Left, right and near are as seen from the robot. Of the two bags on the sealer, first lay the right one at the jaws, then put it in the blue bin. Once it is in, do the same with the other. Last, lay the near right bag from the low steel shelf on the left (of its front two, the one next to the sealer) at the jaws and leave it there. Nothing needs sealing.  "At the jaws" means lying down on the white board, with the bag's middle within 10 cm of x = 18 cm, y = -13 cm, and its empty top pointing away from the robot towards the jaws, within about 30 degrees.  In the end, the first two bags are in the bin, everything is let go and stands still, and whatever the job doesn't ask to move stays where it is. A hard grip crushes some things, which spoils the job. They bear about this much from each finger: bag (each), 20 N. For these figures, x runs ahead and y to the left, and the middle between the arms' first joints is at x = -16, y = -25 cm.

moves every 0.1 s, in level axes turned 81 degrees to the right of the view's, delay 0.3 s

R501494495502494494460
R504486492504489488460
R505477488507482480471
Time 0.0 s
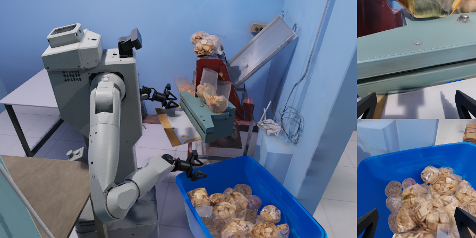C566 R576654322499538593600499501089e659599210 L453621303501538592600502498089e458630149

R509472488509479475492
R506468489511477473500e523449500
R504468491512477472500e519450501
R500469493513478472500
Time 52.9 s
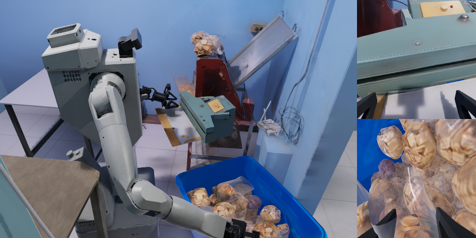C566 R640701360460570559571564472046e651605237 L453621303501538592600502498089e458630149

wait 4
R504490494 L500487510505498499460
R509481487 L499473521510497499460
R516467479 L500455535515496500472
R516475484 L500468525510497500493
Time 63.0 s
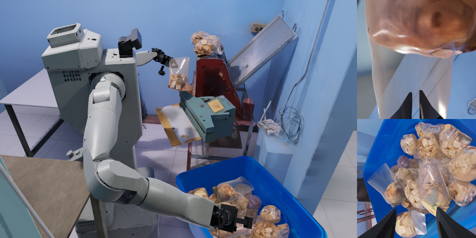C566 R653653339461571559572563471046e675555216 L426571307582513556446551567008e377597174

L586523491479522503500e461439567
L589533486471522506500e459417583
L587545480462520512500e461397596
L588556474452519519500e468367618
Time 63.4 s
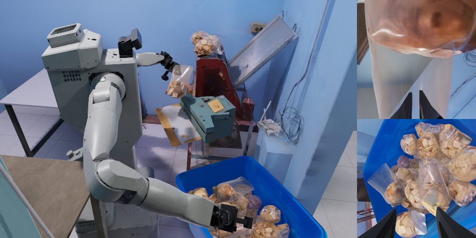C566 R653653339461571559572563471046e675555216 L449574308592517535462559572008e367586187

L582563471445516527500e479345635
L579572467437514535500e498319657
L574578466432510546500e521294674
L567580467428506556500e552268692
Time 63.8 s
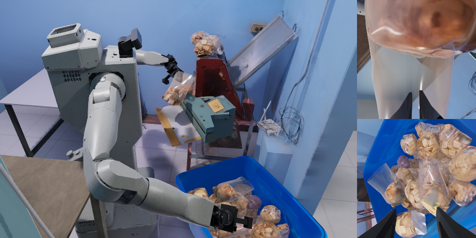C566 R653653339461571559572563471046e675555216 L463579307595525521467569565008e359572201

L558582470429501566500e582250700
L549587473428495576500e615237708
L540597477431490582500e637241708
L531607482434486588500e659247709
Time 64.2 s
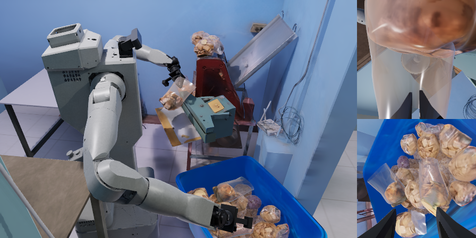C566 R653653339461571559572563471046e675555216 L473584306594534509467577554008e356556215

L524613485437484588500e663266702
L517619489441483587500e666285696
L511616490445483585500e663302683
L506612492448482583500e659320670
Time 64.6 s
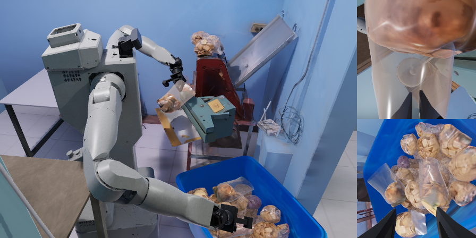C566 R653653339461571559572563471046e675555216 L480586304591541500464581547008e356540228

L501608493452482580500e654337658
L497602494455483576500e648353646
L495596494459484572500e641370633
L492589494463485567500e633386621
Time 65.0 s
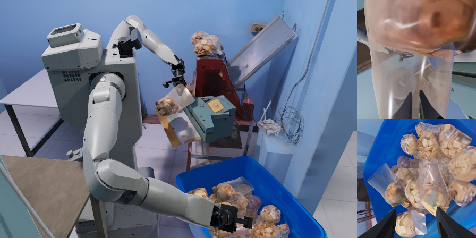C566 R653653339461571559572563471046e675555216 L485590303586551493455581538008e361523241

L491582493467486562500e624401609
L491573490470488555500e614416596
L491563489474491549500e602429583
L491553488478493542500e590442571
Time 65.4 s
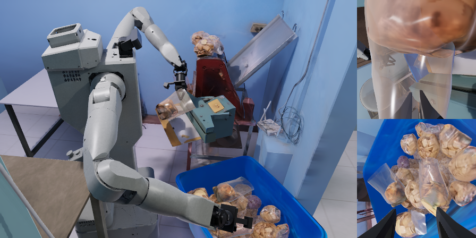C566 R653653339461571559572563471046e675555216 L486598303575565489439575526008e371507253

L492543489482494534500e577454558
L494534489486496527500e563465545
L496524491490497520500e548475533
L498515494493499513500e532485522
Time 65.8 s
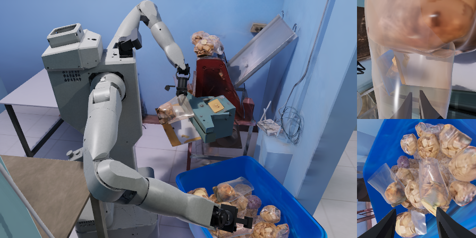C566 R653653339461571559572563471046e675555216 L485608303558580483421560512008e384496266

L501506497497500505500
hold
hold
hold
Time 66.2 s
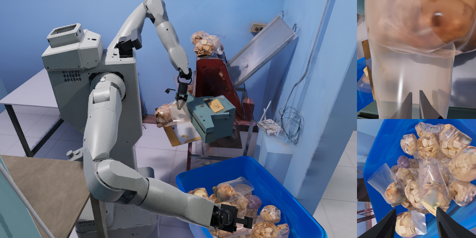C566 R653653339461571559572563471046e675555216 L484615301540588476409542504008e397488275

hold
hold
hold
L500500500500500500539
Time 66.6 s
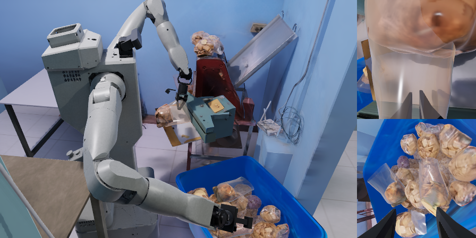C566 R653653339461571559572563471046e675555216 L484615301540588476409542504008e398488276

L500500500500500500539
L500500500500500500526
L499500500500500500506
hold
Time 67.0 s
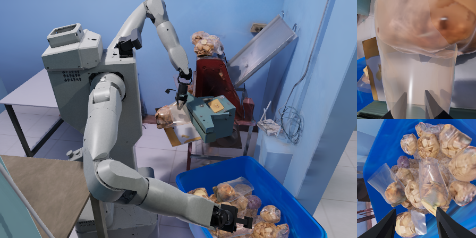C566 R653653339461571559572563471046e675555216 L484615301541588476410543503030e398488276

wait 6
L496490503
L491480505
L484461512
L480449516
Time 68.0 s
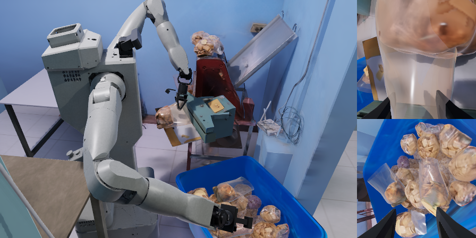C566 R653653339461571559572563471046e675555216 L484615300541588475410543503046e397487275

L480448517
L482451516
L487465511
L491476508
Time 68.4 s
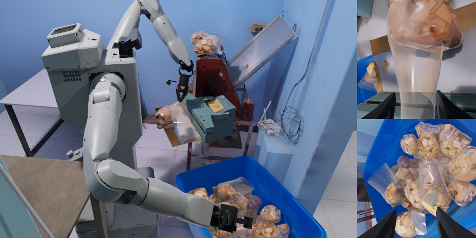C566 R653653339461571559572563471046e675555216 L478602303541588474410543503046e394481266

L496489503
L498496501
hold
hold
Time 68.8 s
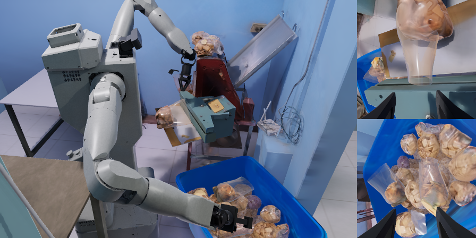C566 R653653339461571559572563471046e675555216 L473589308541588476410543503046e393475256

hold
hold
hold
hold
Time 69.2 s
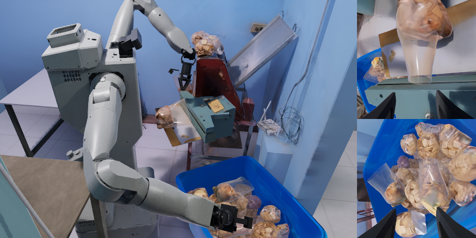C566 R653653339461571559572563471046e675555216 L473589308541588476410543503046e393475256

hold
hold
hold
hold
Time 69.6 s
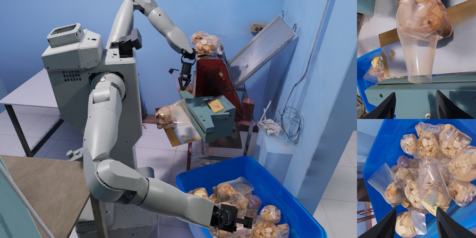C566 R653653339461571559572563471046e675555216 L472589308541588476410543503046e393475256

hold
hold
hold
hold
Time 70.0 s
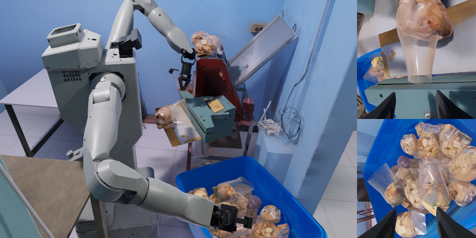C566 R653653339461571559572563471046e675555216 L472589308541588476410543503046e393475256

done
